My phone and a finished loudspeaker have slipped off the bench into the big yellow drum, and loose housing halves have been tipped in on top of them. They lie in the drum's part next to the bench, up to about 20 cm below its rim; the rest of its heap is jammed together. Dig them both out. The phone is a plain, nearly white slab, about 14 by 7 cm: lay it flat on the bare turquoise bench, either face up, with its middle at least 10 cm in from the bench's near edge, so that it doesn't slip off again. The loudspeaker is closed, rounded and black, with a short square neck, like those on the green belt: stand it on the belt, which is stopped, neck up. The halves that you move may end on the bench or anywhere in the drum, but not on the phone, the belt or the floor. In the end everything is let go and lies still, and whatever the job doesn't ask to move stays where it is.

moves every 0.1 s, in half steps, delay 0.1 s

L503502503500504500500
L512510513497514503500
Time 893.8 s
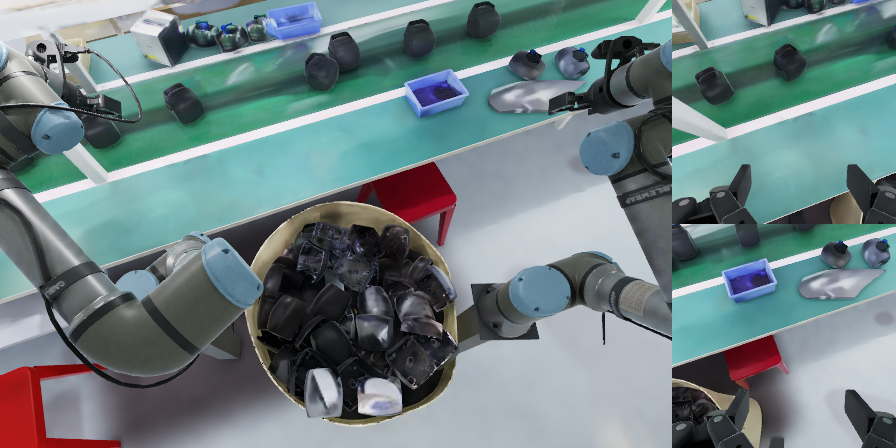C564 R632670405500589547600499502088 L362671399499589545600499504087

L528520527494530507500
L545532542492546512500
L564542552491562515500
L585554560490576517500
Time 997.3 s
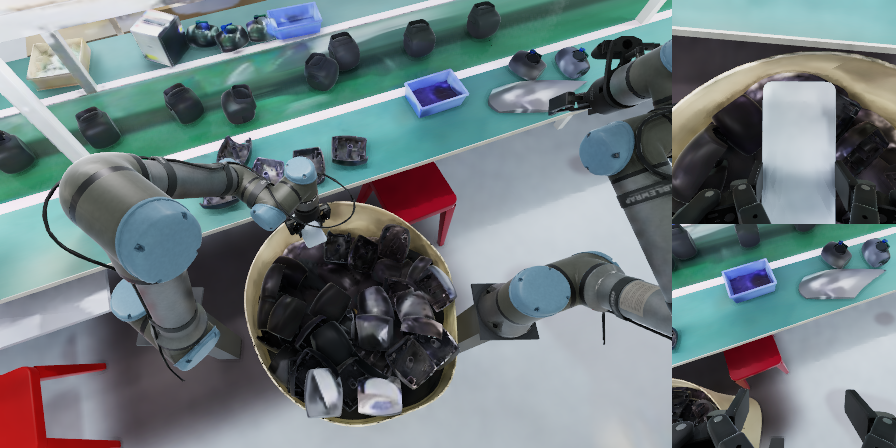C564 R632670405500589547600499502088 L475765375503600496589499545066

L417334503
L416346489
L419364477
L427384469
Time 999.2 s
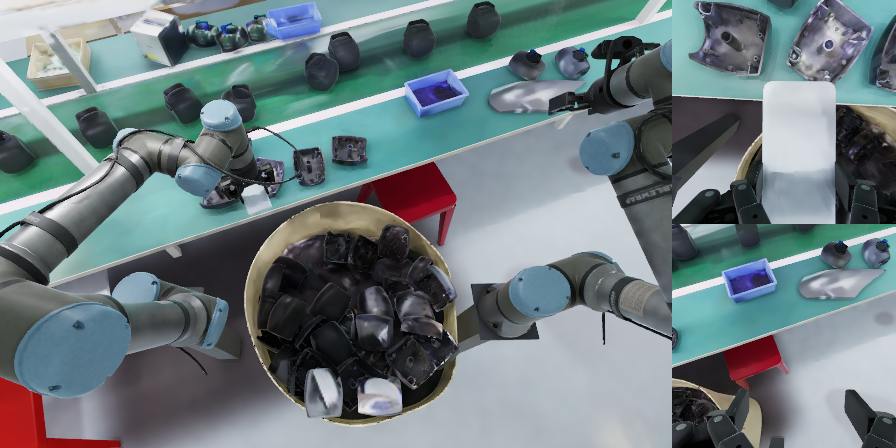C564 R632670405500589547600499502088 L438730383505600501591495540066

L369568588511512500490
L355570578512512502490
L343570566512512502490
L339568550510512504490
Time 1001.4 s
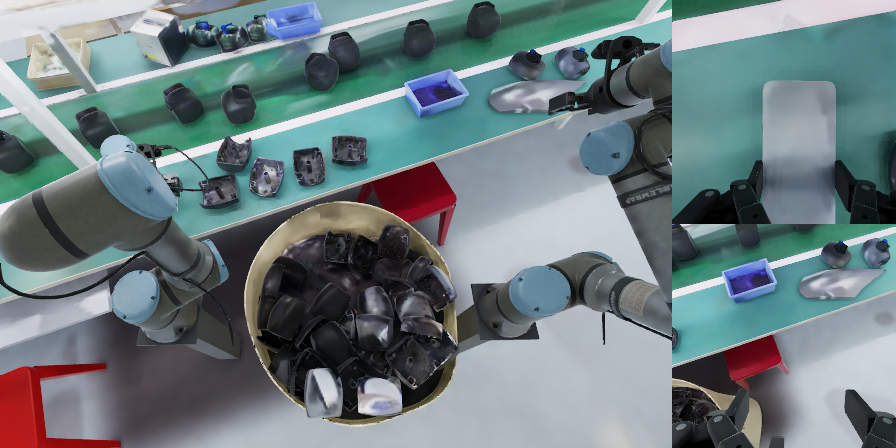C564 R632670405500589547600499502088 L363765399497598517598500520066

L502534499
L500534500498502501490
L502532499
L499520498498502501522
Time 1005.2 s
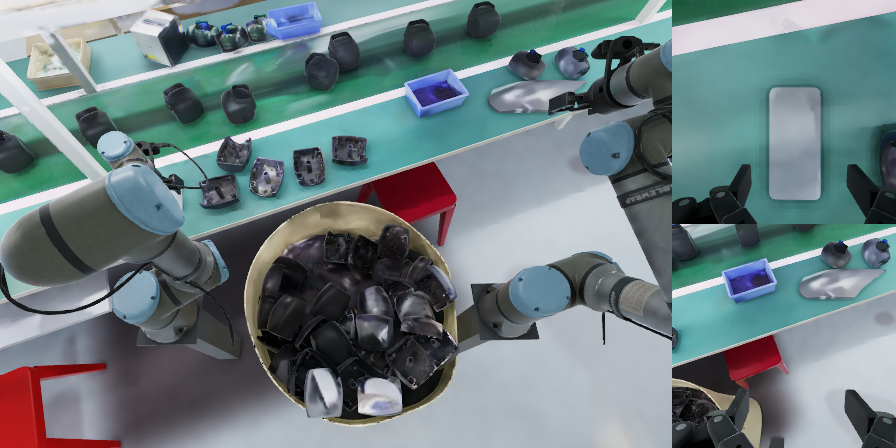C564 R632670405500589547600499502088 L364760398497599517598500519087

done
